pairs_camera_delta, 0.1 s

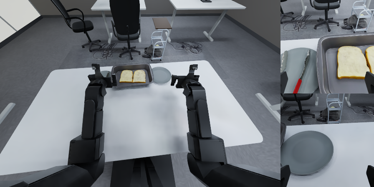R 259 -111 504, 1 -62 78, 100 0 -2, 99. L -212 -115 496, -2 -65 76, 100 0 2, 99. Base. Camera 562, 0 -49 -87

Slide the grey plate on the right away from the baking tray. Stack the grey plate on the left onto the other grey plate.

L: position x=+0 y=+0 z=+0 | base forward=+10 left=+0 turn_left=-0.1
